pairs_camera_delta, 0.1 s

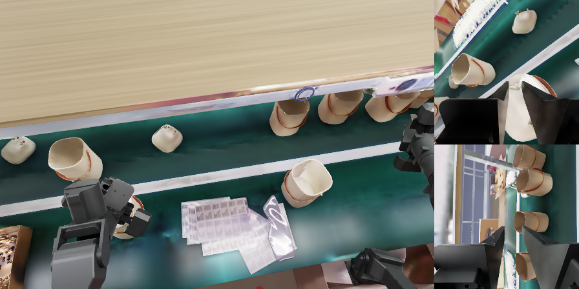R 490 -56 630, 22 -65 73, 9 76 64, 25. L -259 133 631, -19 -21 96, 82 50 28, 15. Camera 822, 0 -47 -88

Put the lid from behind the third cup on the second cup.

R: position x=+0 y=+0 z=+0 grip=-1 | L: position x=+0 y=+2 z=+3 rotation rx=+0.3 ry=+0.6 rz=+0.2 grip=-15
